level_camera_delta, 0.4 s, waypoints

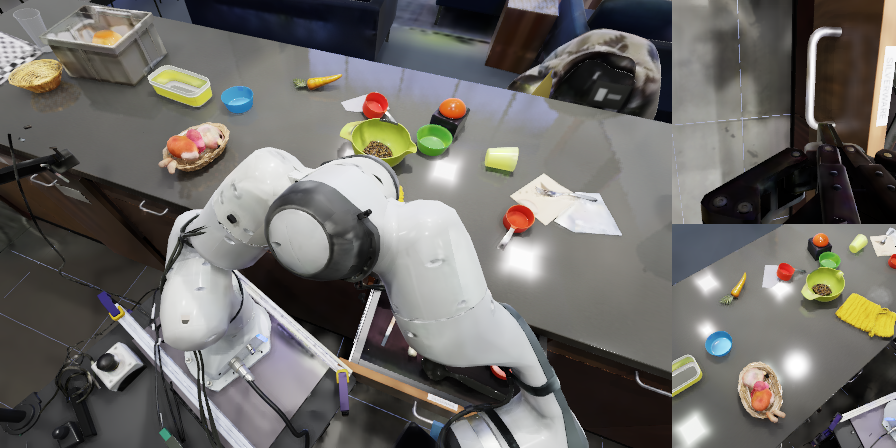R 250 823 -3, 5 94 35, 34 -35 88, 0. Camera 796, 0 83 55, 100 0 0

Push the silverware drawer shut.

R464551490522504484500
